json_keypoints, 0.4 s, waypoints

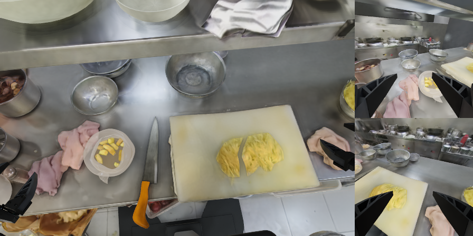R 259 -411 227, 75 32 -58, 40 -92 1, 89. L 258 400 234, 87 -41 -28, -42 -91 2, 90. Camera 110 29 773, 42 -5 -91, -12 -99 0
{"right": {"points": [168.9, -449.1, 296.5, 237.2, -360.7, 226.7, 280.5, -461.0, 227.3]}, "left": {"points": [154.0, 448.7, 267.4, 235.4, 349.9, 235.2, 281.5, 449.6, 233.3]}}

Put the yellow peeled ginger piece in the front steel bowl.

{"left": {"points": [175.4, 420.0, 268.7, 262.3, 349.9, 216.9, 289.1, 396.0, 228.3]}}
